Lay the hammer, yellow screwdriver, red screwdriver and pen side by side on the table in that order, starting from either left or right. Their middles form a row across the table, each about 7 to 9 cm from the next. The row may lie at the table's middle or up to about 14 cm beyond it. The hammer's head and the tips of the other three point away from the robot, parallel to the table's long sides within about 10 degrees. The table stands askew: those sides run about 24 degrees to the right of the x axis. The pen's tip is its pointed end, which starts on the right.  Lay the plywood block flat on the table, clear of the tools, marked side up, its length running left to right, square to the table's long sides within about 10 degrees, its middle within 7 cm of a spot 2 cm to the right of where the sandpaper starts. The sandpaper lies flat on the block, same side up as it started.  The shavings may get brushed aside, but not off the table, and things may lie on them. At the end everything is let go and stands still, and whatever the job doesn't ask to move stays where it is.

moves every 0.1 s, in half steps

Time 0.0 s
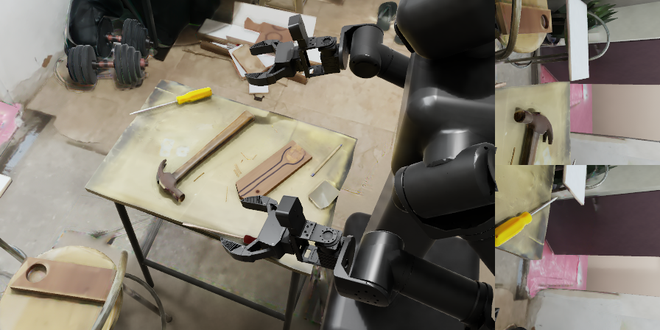C555 R493727495405529514514500599095e632719468 L484728378413528541543500591095e617703321

R494502500499498498493 L505502503499504498500
R489506499498496494493 L508502504499508496500
R474510498498490488487e469500562 L517504507495514491500e475482441
R463514497499486484490e452498582 L524506511492520488500e466476425
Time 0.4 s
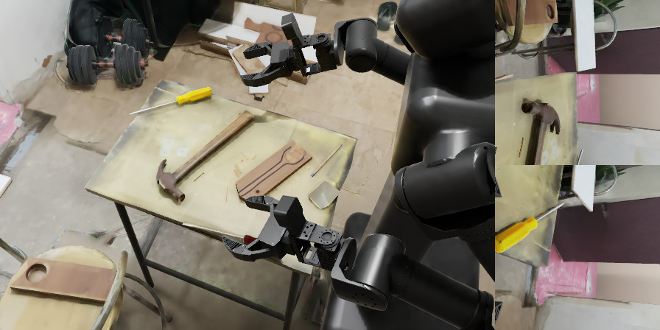C555 R489730495407535509510501600086e627719474 L487729380418533547549499587095e615702315

R451516498502480479487 L533508517487530485495
R443520493500478475490 L535508518486532483495
R438516496502478474487 L534506516484532484494
R436518495502476474490 L535504518485534486495
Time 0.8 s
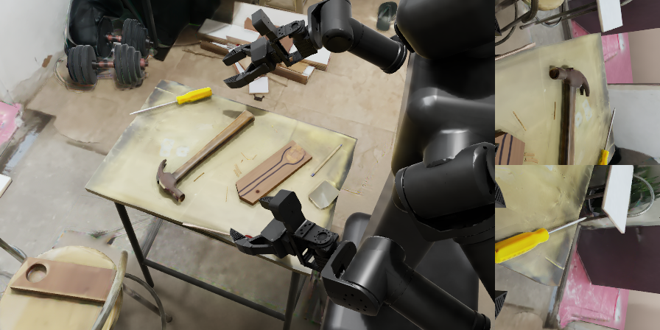C555 R479735493415552495494500600071e609717489 L495732384436548560568499573089e606698303

R436520495502476474487 L533502519484534488500
R438522496504478472491 L531504518484532488500
R440522496506478471490 L531504520484532488500
R438520496506478473493 L531504520482534489500
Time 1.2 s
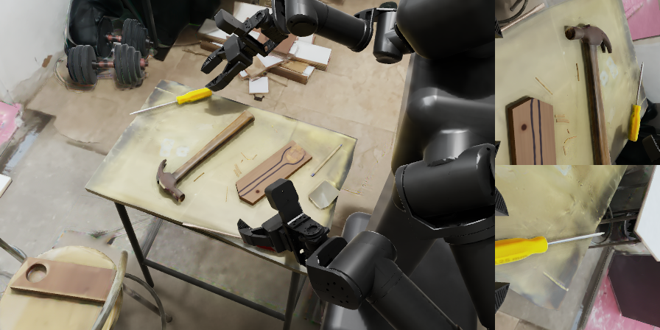C555 R467740492429568483477501597059e589708500 L503734388457561567583499555087e593695295

R447518498507480477495 L533504519481534491495e406480460
R456518499509484481500 L533504519481534493495e401476466
R471514501507488487500 L536508520479534494494
R479508500504492492500 L534506523479534494500
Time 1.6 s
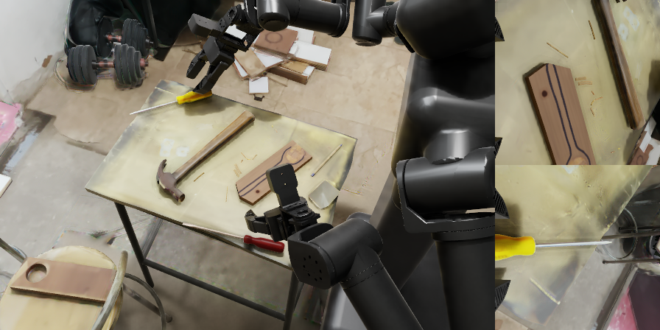C555 R459743491439577479467500594056e575698504 L510737391477573565594499534082e574691289

R490504503 L534504523479534494500
R497500503 L532506521478534496500
L534506521479534498500
L534506521479536500500e391474521
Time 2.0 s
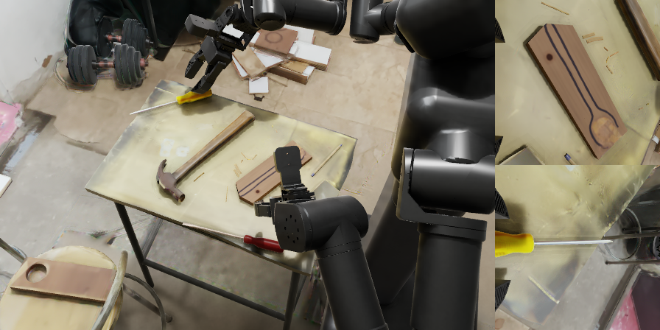C555 R458743491440577479466500594056e573697504 L518739395495583556599499511081e553689291

L534506523479536500495e393478533
L529508518478534503495
L532506521478534503494
Re498492507 L535506525478534505500
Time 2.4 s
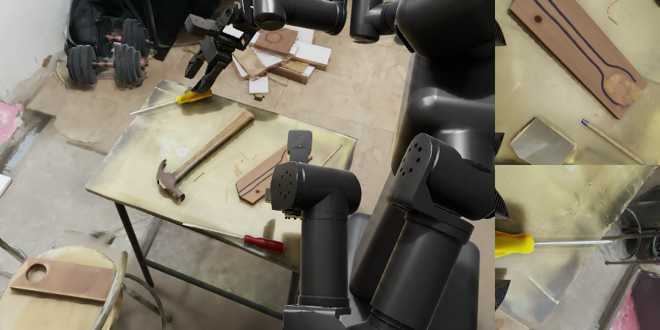C555 R458743491440577479466500594056e573697504 L525741399506591541599499487076e534686301

Re499492509 L535506525479536507500
L536506522479536507500e388434577
L524506518478534509500
L519504519479534513500
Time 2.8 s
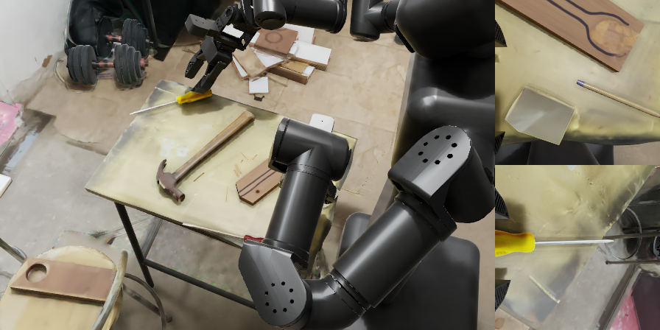C555 R458743492440578479466500594056e573696505 L534743403511596525593499463075e515677317

L525508519483536512500
L529510518486536509500
L533510517492534507500
L530510516495530504500e470448558
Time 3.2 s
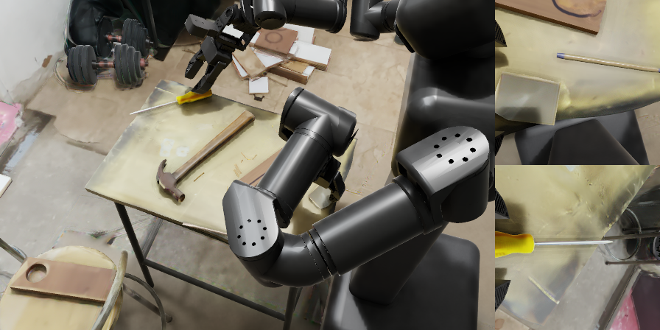C555 R458743491440577479466500594056e573696505 L541745407511598515581499442075e505670333

L527508513497526503500e474444546
L505504503497514503500
L506504505499510503500
L511504507501512502500
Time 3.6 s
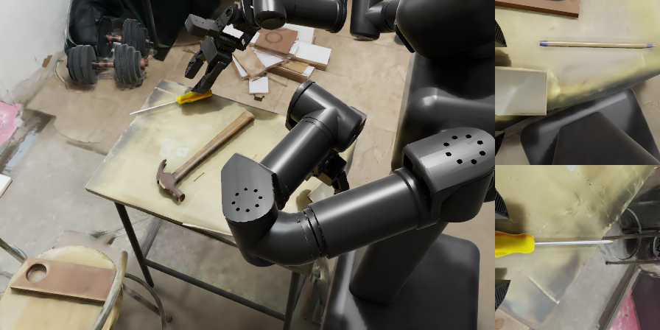C555 R458743491440577479466500594056e573696505 L543746409511599513574500433075e502662340

L517504507500514500500e489456526
L514502504500512500500e489448526
L503502503499510503500
L506504505498510501500
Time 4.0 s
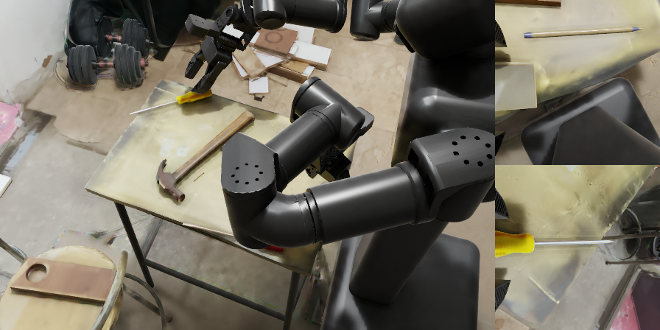C555 R458743491440577479466500594056e573696505 L546746410513599511568500427075e500656344

L509504508500510500500
L503502503
Re498492507 Le498484507
Re498492507 Le497486505
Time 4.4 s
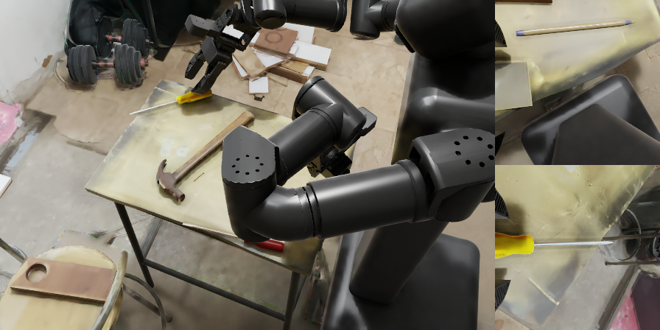C555 R458743491440577479466500594056e573695506 L547746410513598511566500425075e500654346

hold
hold
hold
hold
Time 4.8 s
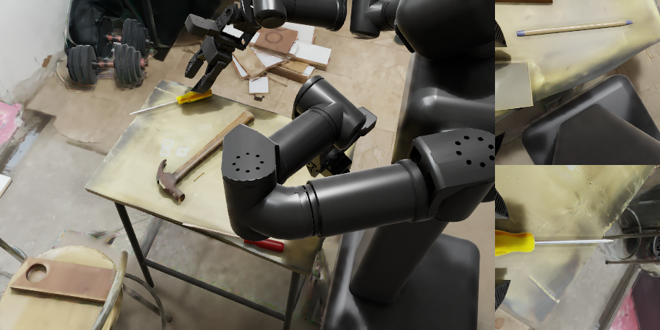C555 R458743492440577479466500594056e573695506 L547746410513599511566500425075e500653346

hold
hold
hold
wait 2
R497504499 L499506498500496500500
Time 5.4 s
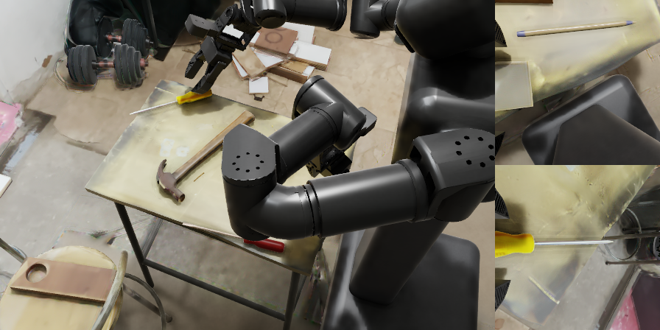C555 R458743491440577479466500594056e573695506 L547747411513599511566500425075e500654346

R496508495 L497510497500492500500
R496508493 L498512494499492498500
R496508493500496500500 L496510495499492498500e501496496
R494510495 L496512495500492500500e499494498
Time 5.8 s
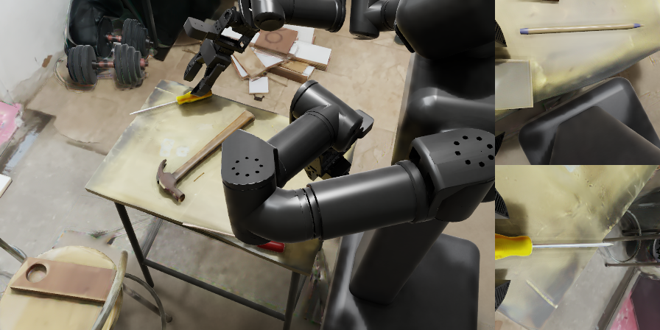C555 R457745490441577478465500594056e573695506 L546749410513598512570500429075e500655345

R497510497 L494512494501492502500
R499510496 L498512494
R498512494 L500514494499494498500
R499512496 L499512496
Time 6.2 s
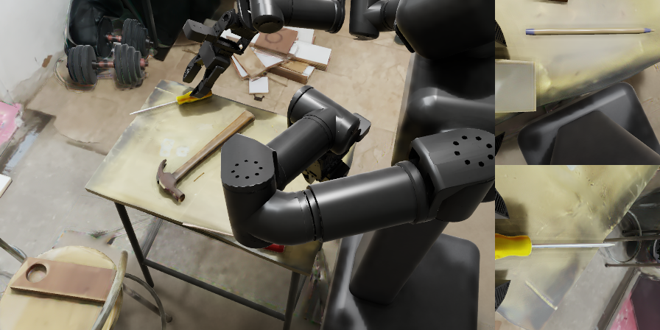C555 R457746490441577478465500594056e573695505 L546751409512599513573500431075e500656344

R499514496 L501514497e500494506
R499512498 L500514500e499492509
R501514497 L497512499
R501514497 L497514499
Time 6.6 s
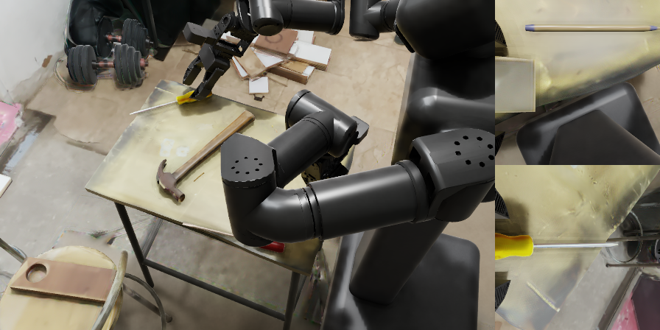C555 R457748490441577478465500594056e573696505 L545754409512598513573500432075e500655345

R501514497 L500516500
R501514497 L504514499
R501512497 L504510499
R501510497 L502508499
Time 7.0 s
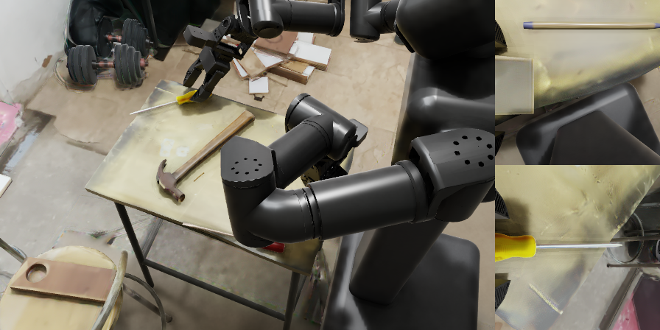C555 R457750490441577478465500594056e573696504 L545756409512598513573500432075e500657345

R502510499 L502508499
R501510497 L502508499
R501512497 L502510499
R501512497 L502510499
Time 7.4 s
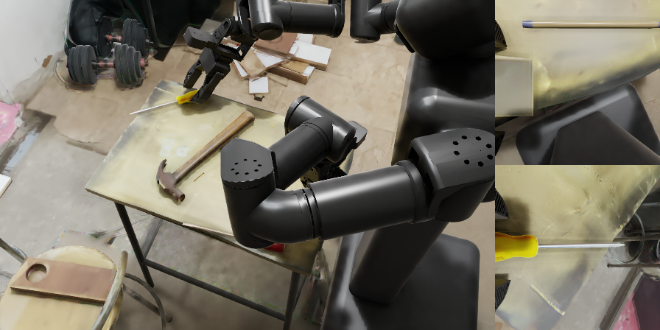C555 R457752490441577478465500594056e573697504 L545757409512598513573500432075e500657345

R501512497 L504508499
R501510497 L504508501
R500500500 L500500500
R500500500 L500500500
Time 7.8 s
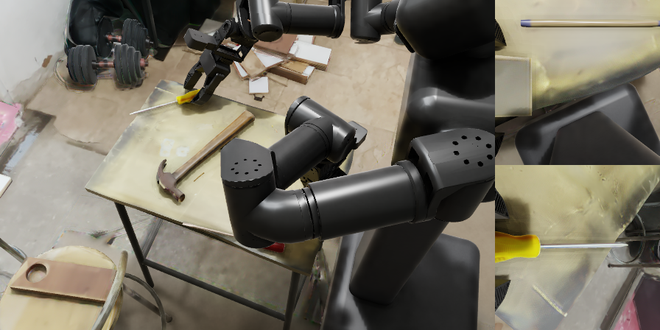C555 R457753490441577478465500594056e573697504 L545758409512598513573500432076e500657345

L500498500
L499498498
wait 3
R499496498 L502488499
R499494498 L502480499
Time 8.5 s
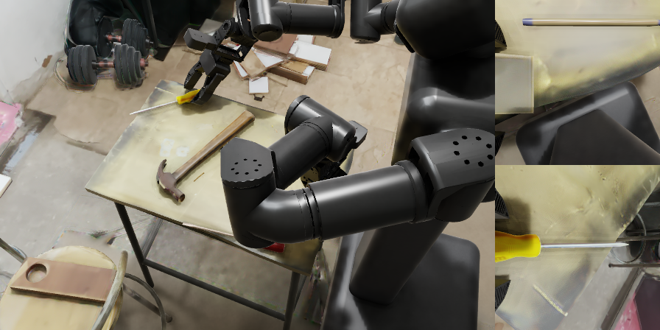C555 R457752490441578478465500594056e573697504 L546756408512598512573499432075e500657345

R499494498500500500460 L499486503503500501460
R499496498500500500460 L497496503501500502460
R500498500500500500460 L500500500500500500460
R500498500499500503472 L501500502500500500460
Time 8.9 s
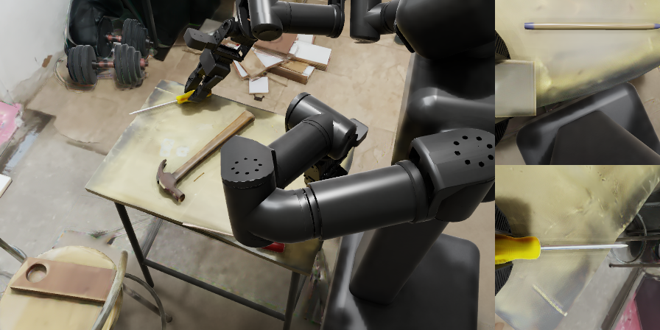C555 R457752490441578478465500594027e573697504 L545755409512599513573500432053e500656345

R499498498499500503475 L501500502500500500460
R500498500500500500475 L500498500500500500460
R499486503500500500475 L500486500
R498478501 L500476500
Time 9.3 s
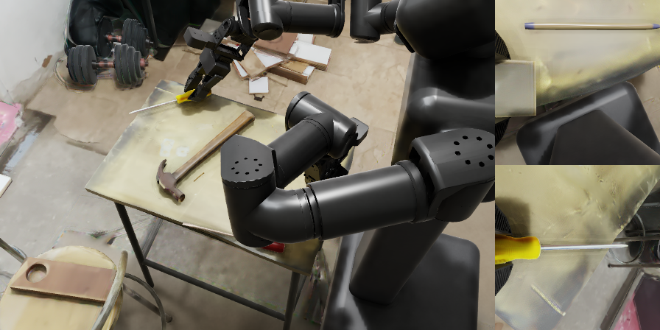C555 R457751490441578478465500594027e573697504 L546754409512598512573500432053e500655345

R500468500 L499464503
R500464500 L499458503
R498468501 L497466503
R498476501 L495476504e498470501
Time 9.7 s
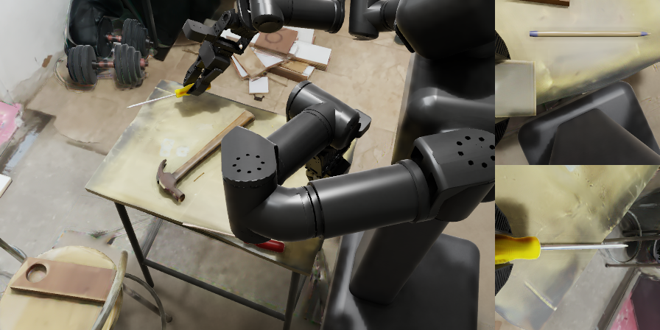C555 R457745490441577478465500594027e572695505 L546747409512598513574499432053e500652344

R498488501 L496488501e499476503
R498494501 L496494499
hold
hold
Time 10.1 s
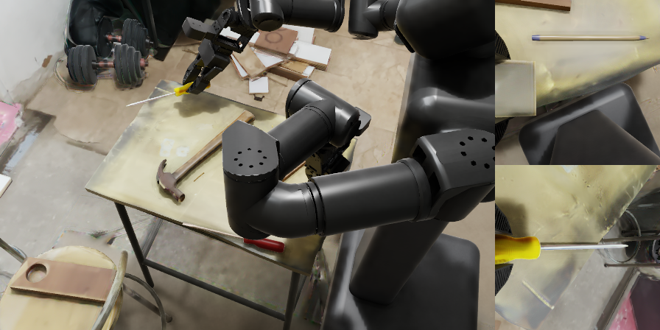C555 R457744490441577478465500594027e572695505 L545746409512598513573500432053e500649344

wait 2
R501500489500502500490 L491500505
R500500479500504500490 L482500510500502500490
R497500451500508500490 L455500524501504502490
R496500434500512500490 L439500534
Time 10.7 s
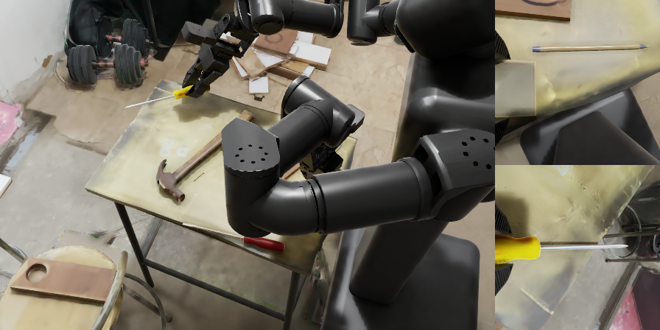C555 R456744485440578482470499595027e571698501 L540746412513598512572500430053e500646344

R498500446498506501490 L451500524501502502490
R497500451498506501490 L453502523
R496500447500512500490 L444502530500504500490
R495498418498512501490 L428500539501506502490
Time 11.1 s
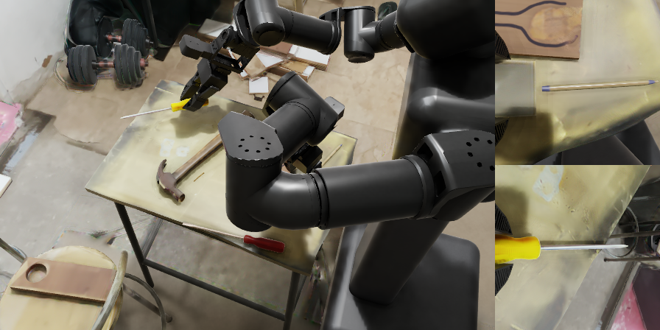C555 R456744473439578486476499597027e568702491 L530746418513598512570500428053e500643345

R498500453498508501490 L455500523
R499504456498508501490e494508475 L454502521
R498506459500510500490e493506471 L453504525498504501490
R497506444497508499490 L444502528
